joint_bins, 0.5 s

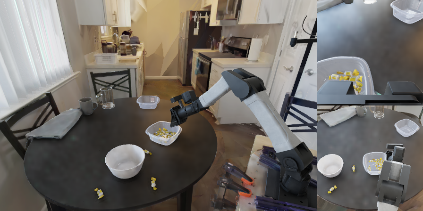R joints -23 138 89 10 -19 -7, 553 -188 47, 81 -1 -59, -7 -99 -9, 16. Camera 134 573 560, 52 -75 -41, -83 -56 0

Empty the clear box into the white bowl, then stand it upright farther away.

157 92 124 87 152 102 41
